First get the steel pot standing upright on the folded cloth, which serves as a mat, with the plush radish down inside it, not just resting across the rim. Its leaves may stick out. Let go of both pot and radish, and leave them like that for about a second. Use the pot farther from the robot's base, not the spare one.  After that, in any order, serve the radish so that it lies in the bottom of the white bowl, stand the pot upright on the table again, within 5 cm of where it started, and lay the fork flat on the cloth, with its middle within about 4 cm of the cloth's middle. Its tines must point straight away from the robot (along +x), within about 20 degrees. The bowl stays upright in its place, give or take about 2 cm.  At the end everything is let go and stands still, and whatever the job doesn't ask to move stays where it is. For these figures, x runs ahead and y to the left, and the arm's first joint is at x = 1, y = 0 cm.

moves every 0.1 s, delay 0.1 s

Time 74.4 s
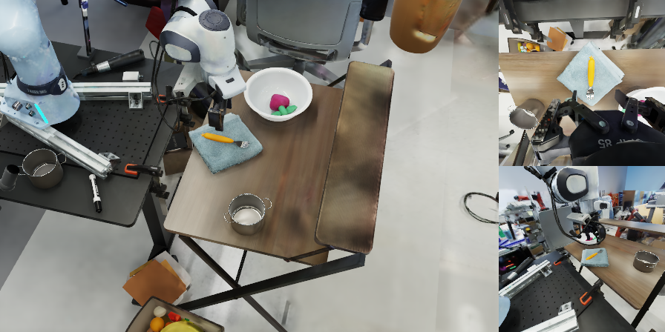C555 R485775478502600499525500597086e405629501

R482488504500501503500
R483492504500501503500
R484494504500500503500
R485494504501500503500
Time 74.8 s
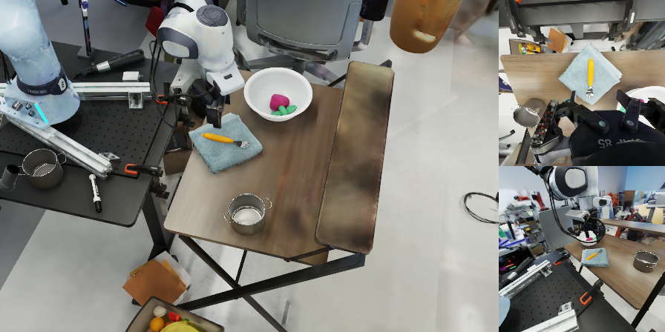C555 R484774478502600499525500597087e402627500

R486493504
R489493504
R492494503
R496496502
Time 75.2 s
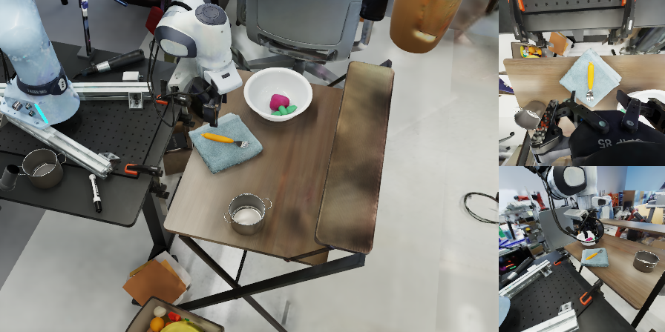C555 R481773479500600500525500597087e401626499

R498499501
hold
R501502499
R502502499
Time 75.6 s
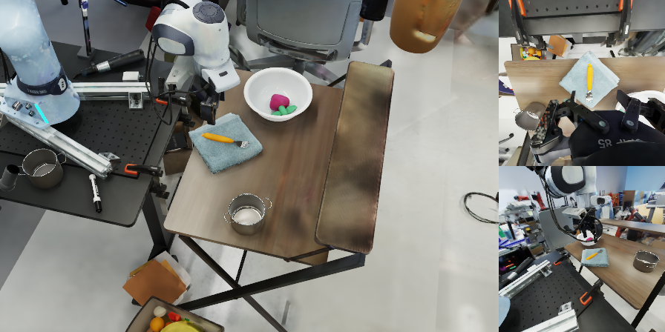C555 R480772479500600501526500597087e399625499

R502502499
R502502499
R502502499
R502502499
R502502499
R502502499
R502502499
R502502499
R502501499
R503501499
R503500499
R503500499
R502500500
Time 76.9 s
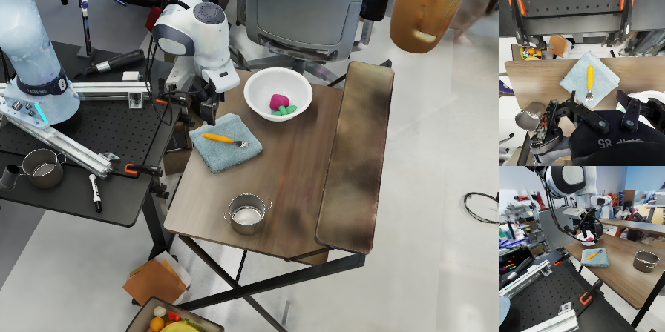C555 R481772479500600500526500597087e400626499

hold
hold
hold
hold
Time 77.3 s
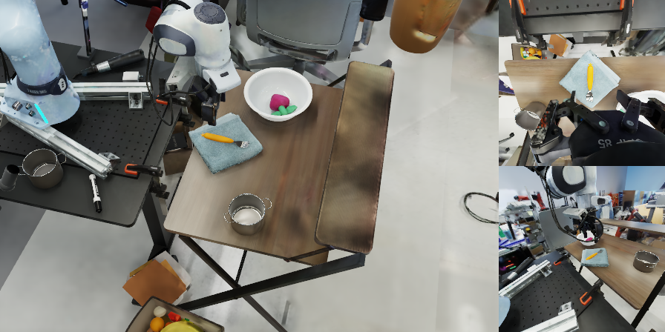C555 R481772479500600500526500597087e400626499

hold
hold
hold
hold
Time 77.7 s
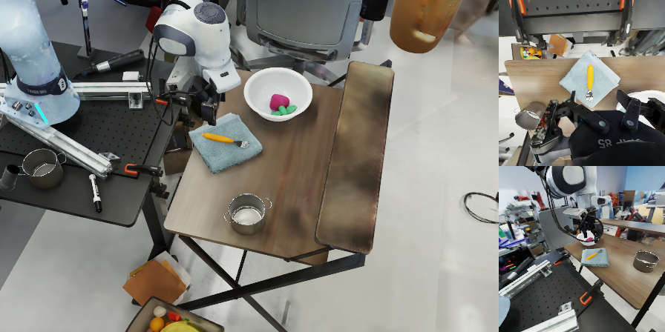C555 R481772479500600500526500597087e400626499

hold
hold
hold
hold
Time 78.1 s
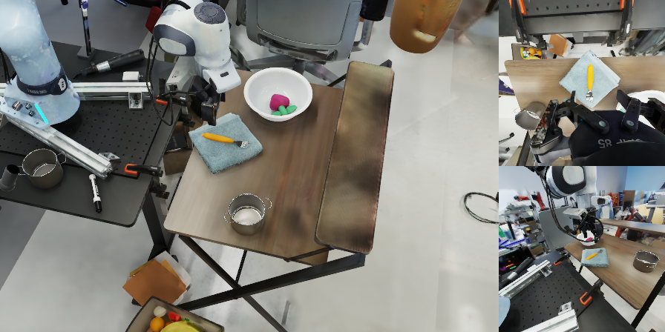C555 R481772479500600500526500597087e400626499

hold
hold
hold
hold
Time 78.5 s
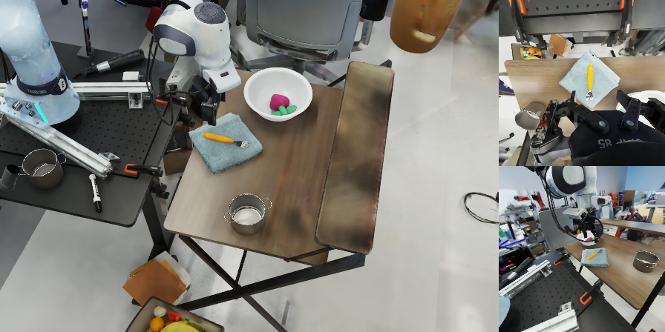C555 R481772479500600500525500597087e400626499

done
